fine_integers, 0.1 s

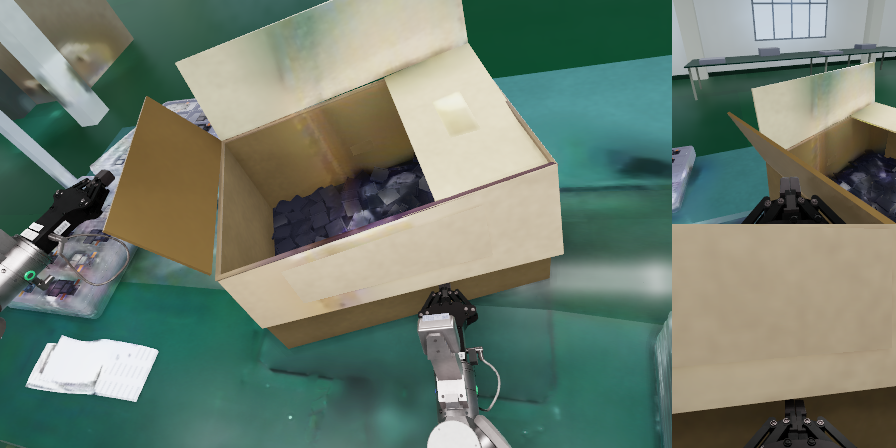R 519 -83 108, 98 18 0, 18 -98 0, 0. L 494 374 431, 96 -26 -4, -27 -96 -1, 0. Camera 147 -209 759, 56 40 -73, 24 -92 -32
51937,-8288,10774,-21229,-1870,-21285,0,49383,37404,43115,21236,-2941,20421,0

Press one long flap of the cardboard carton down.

51930,-8368,11167,-21251,-1820,-21287,0,50724,35271,40863,21403,-3509,19672,26
